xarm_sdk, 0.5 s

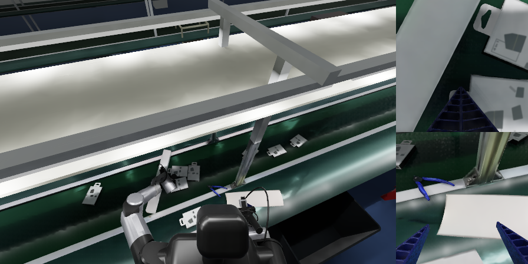R 336 -216 88, 80 12 -59, 14 -99 -2, 103. L 520 277 22, 41 16 -90, 37 -93 1, 0. Camera -50 38 1284, 65 0 -76, -2 -100 -2
right.set_servo_cartesian([336.4, -215.6, 88.0, -178.3, -54.0, 6.7])
right.set_gripper_position(850)
left.set_servo_cartesian([520.1, 277.5, 21.5, 179.6, -26.2, 21.7])
left.set_gripper_position(0)

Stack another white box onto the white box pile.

left.set_servo_cartesian([488.6, 263.6, 23.4, 179.9, -25.6, 21.1])
left.set_gripper_position(4)
